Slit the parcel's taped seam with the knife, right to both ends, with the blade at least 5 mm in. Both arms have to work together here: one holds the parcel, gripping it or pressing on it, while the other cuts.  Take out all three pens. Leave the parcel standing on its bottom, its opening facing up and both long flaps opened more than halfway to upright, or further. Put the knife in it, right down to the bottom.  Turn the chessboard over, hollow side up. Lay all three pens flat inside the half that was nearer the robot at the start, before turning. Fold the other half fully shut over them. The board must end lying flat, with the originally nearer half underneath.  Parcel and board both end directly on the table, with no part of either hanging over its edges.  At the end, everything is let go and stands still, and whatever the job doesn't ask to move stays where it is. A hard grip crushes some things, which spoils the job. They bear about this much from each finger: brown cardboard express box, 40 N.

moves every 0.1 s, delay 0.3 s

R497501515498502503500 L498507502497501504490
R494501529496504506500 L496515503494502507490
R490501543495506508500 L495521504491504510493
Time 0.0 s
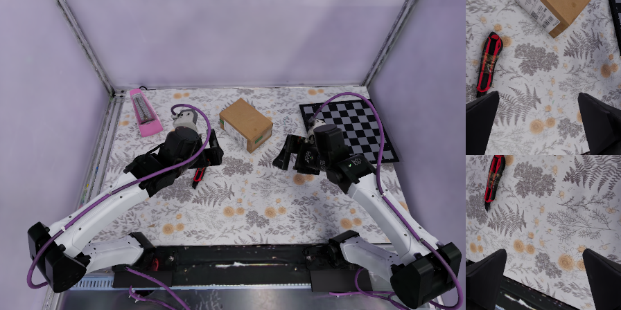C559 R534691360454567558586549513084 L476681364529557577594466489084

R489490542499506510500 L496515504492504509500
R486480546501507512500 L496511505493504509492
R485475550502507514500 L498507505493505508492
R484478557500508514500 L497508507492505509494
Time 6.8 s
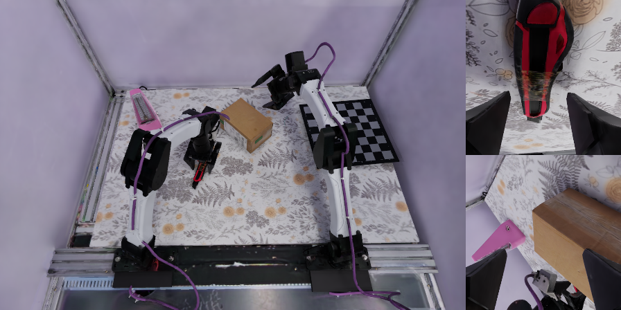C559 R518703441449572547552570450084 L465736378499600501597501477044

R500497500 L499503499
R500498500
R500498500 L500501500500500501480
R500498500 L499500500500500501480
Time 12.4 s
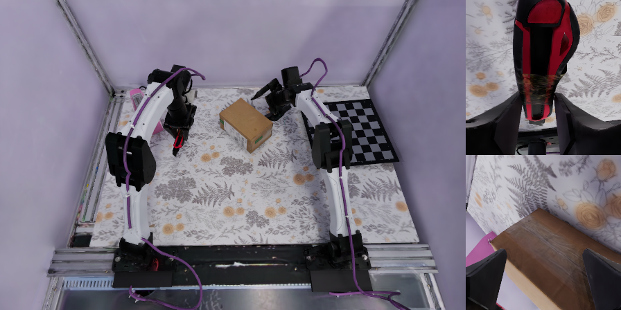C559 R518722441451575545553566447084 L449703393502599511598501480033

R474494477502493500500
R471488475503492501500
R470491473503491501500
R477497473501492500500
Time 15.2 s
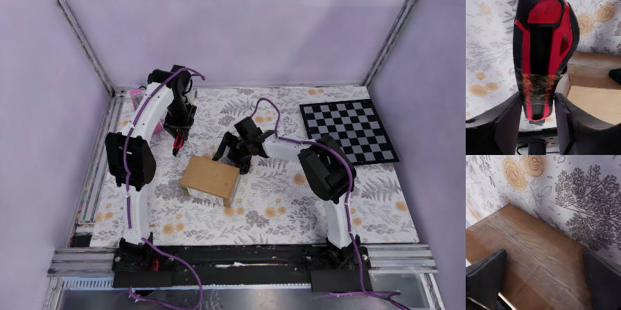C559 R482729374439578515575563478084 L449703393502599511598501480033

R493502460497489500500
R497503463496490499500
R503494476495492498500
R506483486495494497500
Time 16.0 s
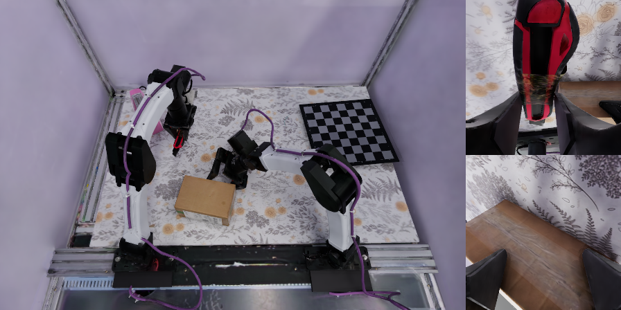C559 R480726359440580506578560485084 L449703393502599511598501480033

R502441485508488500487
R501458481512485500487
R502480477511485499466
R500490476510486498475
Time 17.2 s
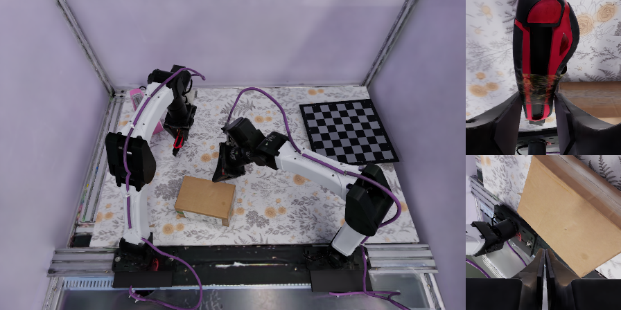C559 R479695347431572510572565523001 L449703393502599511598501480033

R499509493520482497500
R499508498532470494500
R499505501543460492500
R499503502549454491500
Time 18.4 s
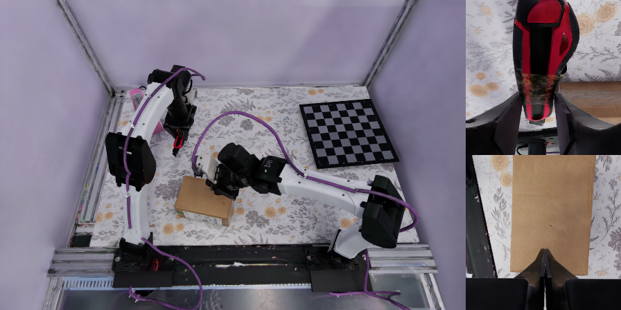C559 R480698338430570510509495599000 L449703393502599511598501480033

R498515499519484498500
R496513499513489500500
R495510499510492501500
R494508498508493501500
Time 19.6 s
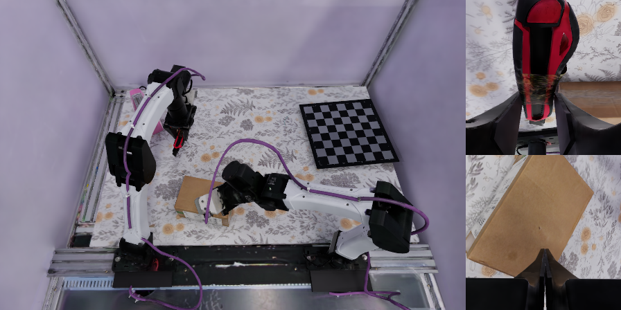C559 R481703337427567512466448578000 L449704393502599511598501480033

R499504499
R499505500
R500505500
R500505500
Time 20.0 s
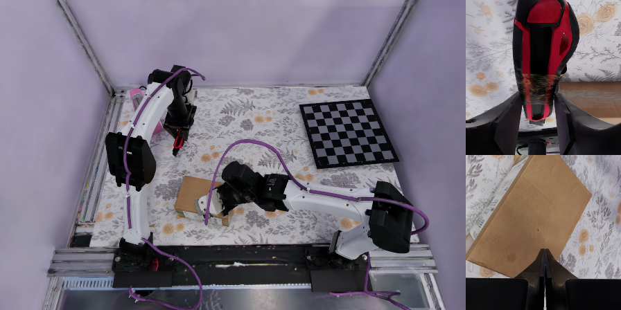C559 R480703337426566512465447577000 L449704393502599511598501480033

R500505500
R500505500
R500503500
R501502500
R501500500
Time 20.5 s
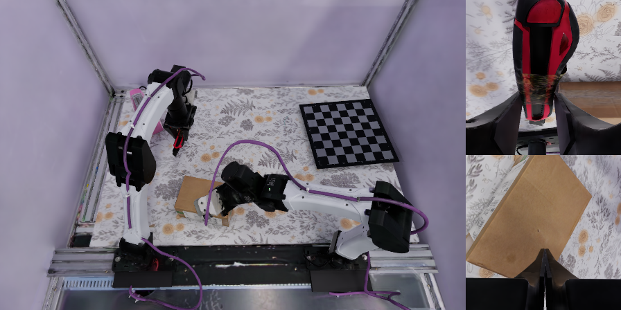C559 R480703337426567512465447577000 L449704393502599511598501480033

hold
R488505506500502501500 L511509499499499500490
R475510512501504503500 L521519497497499500490
R465514516502505504500 L529527497497499500490
R471512513501504505500 L536532496496500500490
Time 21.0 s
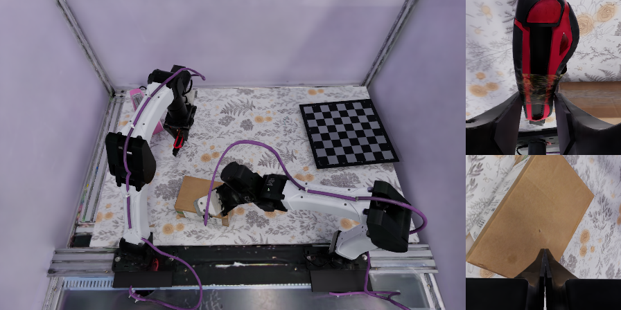C559 R480704337427567512464447577000 L449704393502599511598501480033

R478503510502503507500 L537532495497500501490
R486499506501502507500 L533527497498500500490
R493506503500502503500 L531527496499500500490
R498512500 L528525497499500500490
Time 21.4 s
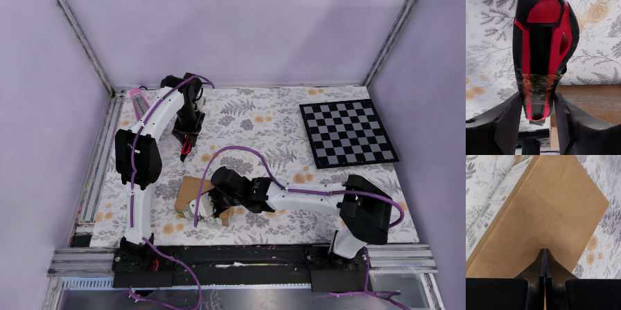C559 R474713339429569514464448577000 L456712391500600505598501479033

R502515499498501499500 L525523497
R503516498497501498500 L522519498
R504516498496501497500 L514514494500500500490
R505516498496501496500 L507509492
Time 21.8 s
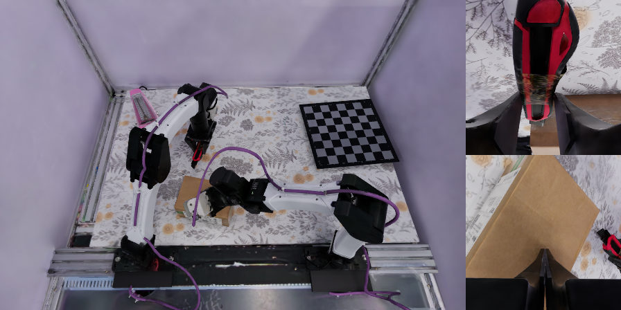C559 R471713341426565515467444576000 L465721389499600501597501477033

R507516497496502496500 L503507491
R507516497496502496500 L502504492501499499490
R507516497496502495500 L504497495502500499490
R508516497496501495500 L506491497504500498490
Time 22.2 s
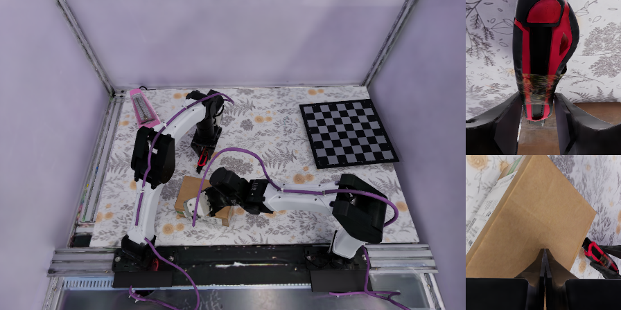C559 R470713341425564516468443576000 L468727386498600498597502476033

R508515497496501495500 L506490496504500498490
R508515497496501495500 L505490494503500498490
R508515497496501495500 L505486497504500498490
R507514497496501495500 L506482501505500497490
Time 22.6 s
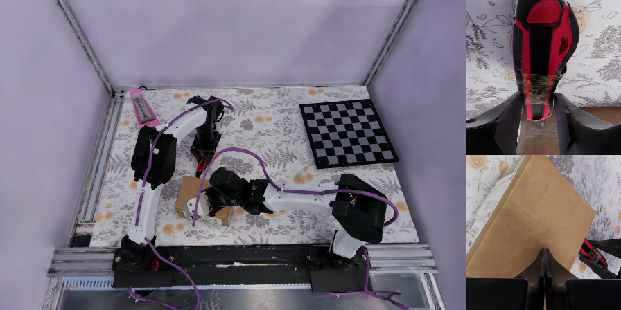C559 R470713341424563516469443576000 L467731383497600495597502476033

R507515496497501495500 L506481503506500497490
R507514496497500495500 L506480502506500497490
R508514497497500495500 L506480502506500497490
R507514497497500495500 L506480502506500497490
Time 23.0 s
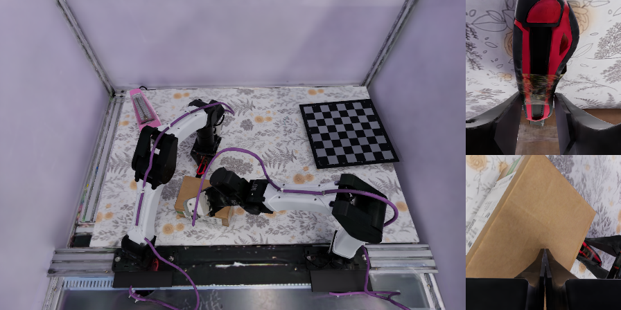C559 R470713341424563516469443577000 L467733382496600493597503476033

R508515497497500495500 L505481503505499497490
R508515496497500495500 L503487502504499498490
R507514496497500495500 L500496500
R507515496497500495500 L499503499
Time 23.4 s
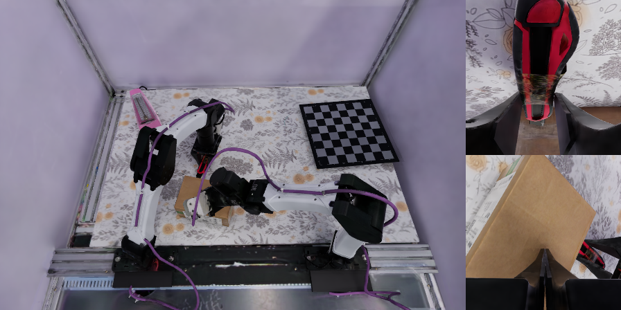C559 R470713341424563516469443577000 L468731382497600497597502475033

R508515497497500495500 L499505499
R508515497497500495500 L500504500
R508514497497500495500 L500503500
R507514496497500495500 L500503500
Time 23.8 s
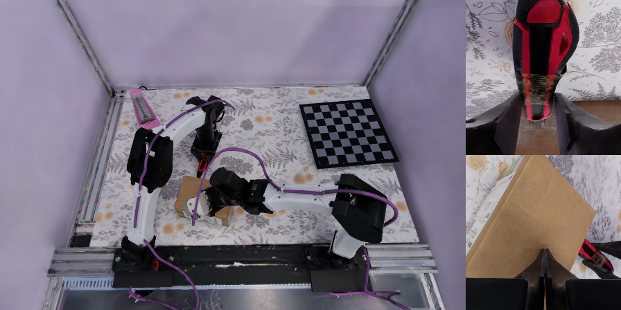C559 R470713341424563516469443577000 L468727382499600499597501476033

R508515496497500495500 L500503500
R507514496497500495500 L500503500
R508515497497500495500 L500503500
R508515497497500495500 L500503500
R508515497497500495500 L498504496499497500490
R508515496497500495500 L496504492500494500490
R507514496497500495500 L493504490499491500490
R507514496497500495500 L490499490500490500490
R508515497497500495500 L489490498503493499490
R508515497497500495500 L487485500502497499490
R508514497497500495500 L483485500
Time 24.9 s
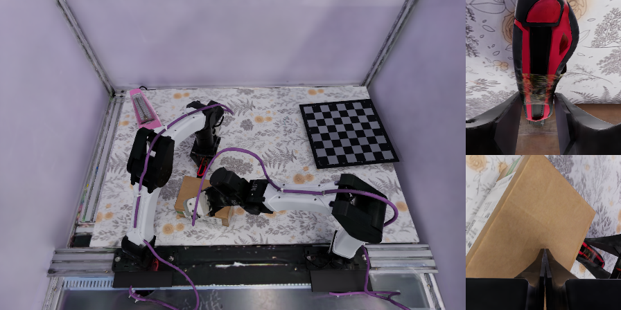C559 R470713341424563516470443577000 L467732379497600496598502481033

R508514496497500495500 L481486500
R508515496497500495500 L481486501
R508515496497500495500 L481485500
R508515497497500495500 L482485500
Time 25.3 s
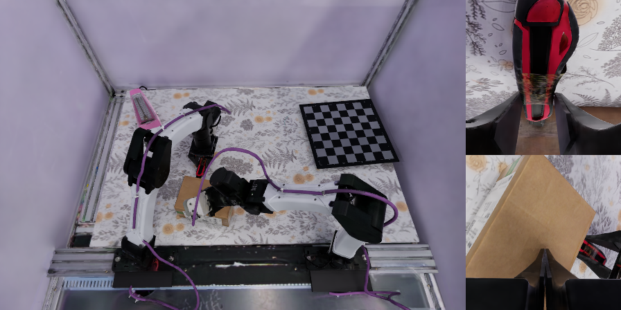C559 R470713341424563516470443577000 L465731380497600498599502485033

R508515497497500495500 L482485500
R508515496497500495500 L482485500501501499490
R508515496497500495500 L482486500
R508514496497500495500 L490487498
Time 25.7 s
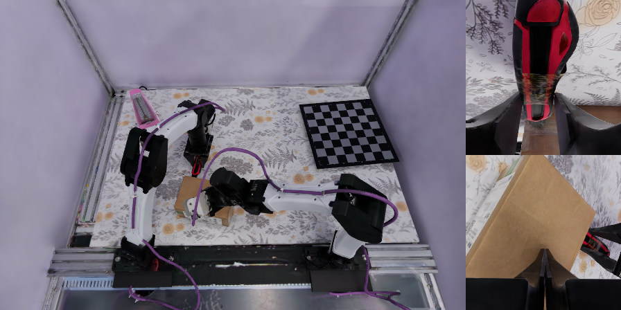C559 R470713341424563516470443577000 L461731380497600497599502486033

R508515497497500494500 L499489497501500499490
R508515496497500494500 L506490495
R508515497497500494500 L508491495
R508515496497500494500 L508491495
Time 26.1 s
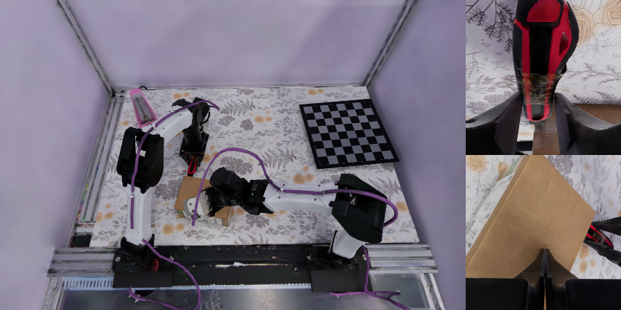C559 R470713341424563516470443577000 L458730381498600497599502487033

R508515496497500494500 L508491495
R508514497497500494500 L508492495
R508514497497500495500 L509492495
R508515497497500494500 L507492493
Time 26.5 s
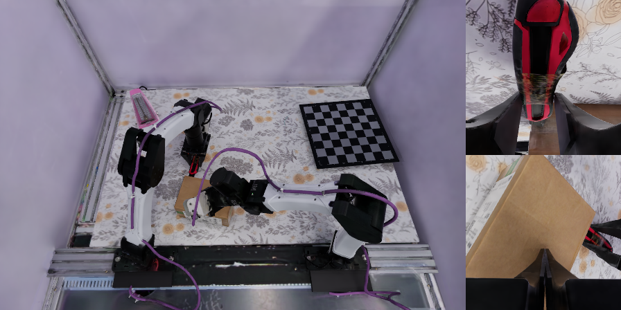C559 R470713341424563516470443577000 L460730381498600498599502486033

R508515497497500494500 L505492493501500499490
R508515496497500494500 L503492491
R508514496497500494500 L501491490
R508514497497500494500 L500490490
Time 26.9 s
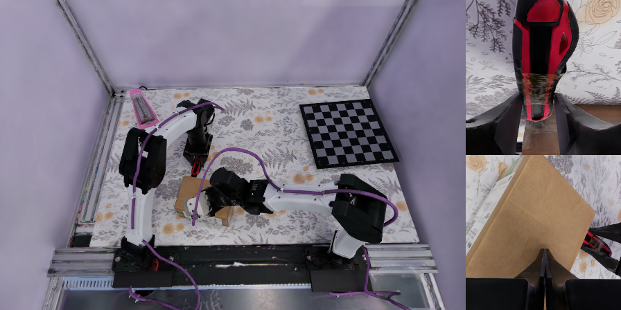C559 R470713341424563516470443577000 L462730380498600498599502486033

R508514497497500494500 L500490491
R508515497497500494500 L500490491
R508515496497500494500 L500490491
R508514496497500494500 L500490491
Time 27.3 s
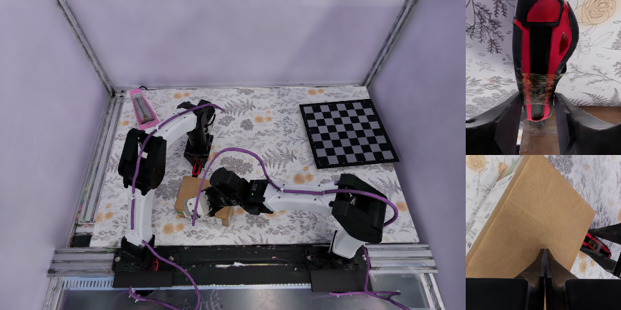C559 R470713341424563516470443577000 L462730380498600500599502486033

R508514497497500494500 L500491491
R508514497497500494500 L499493491
R508515497497500494500 L498496491497501501490
R508515497497500494500 L497499492496501501490
R508515497497500494500 L497501492496501501490
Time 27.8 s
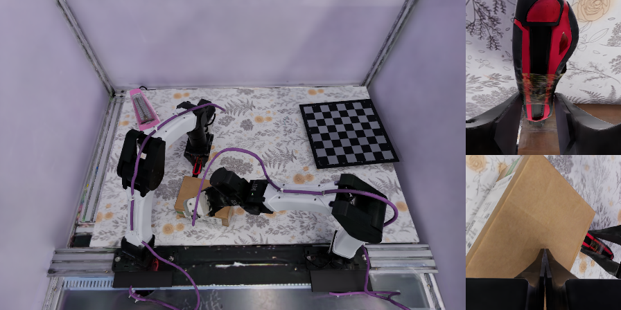C559 R470713341424563516470443577000 L463728380499600502599501486033

R508514497497500494500 L497501492496501501490
R508515497497500494500 L498501493496501501490
R508515497497500494500 L498501493496501501490
R508514497497500494500 L498501493496501501490
R509515497497500494500 L498501493496501501490
R509515497497500494500 L499501495497500501490
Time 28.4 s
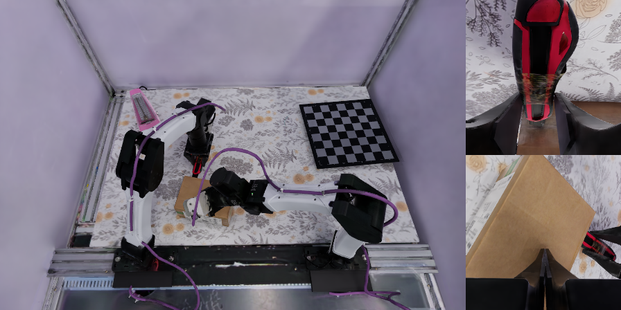C559 R470713341424563516470443577000 L463727380499600502599501486033

R509515497497500494500 L502502503
R510515497497500494500 L503503506
R509514497497500494500 L503503506
R509514497497500494500 L500502505500498499490
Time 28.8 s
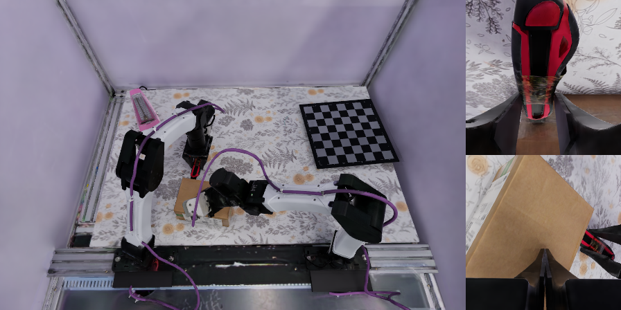C559 R469713340423562516469443577000 L462727377497600497599502485033

R509514497497500494500 L497502503499497499490
R509514497498500494500 L497502503499497499490
R509513497498500494500 L494502503498496499490
R509514497497500494500 L493503503497495500490
R509514497497500494500 L494503502497495500490
R509513497498500494500 L495502502498496500490
R509513497498500494500 L496501501
R509513497498500494500 L497501501
